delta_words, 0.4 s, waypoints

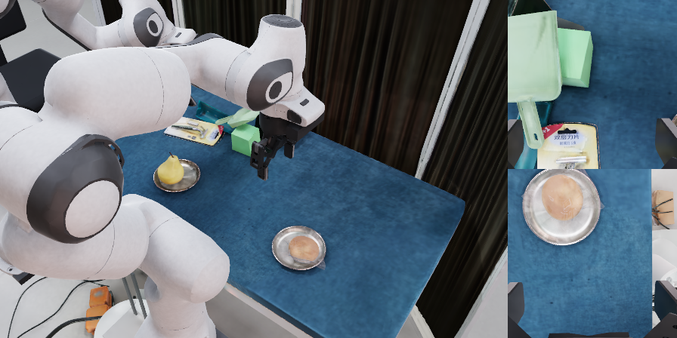R 46 714 758, 0 100 -4, -63 -3 -77, 85. L -156 800 1150, 46 88 -6, -40 15 -90, 85. Camera 1016, 0 69 72, 100 0 0

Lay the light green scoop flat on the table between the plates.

L right 36 down 24 away 22 tipnear 1 ccw 1 tipright 3
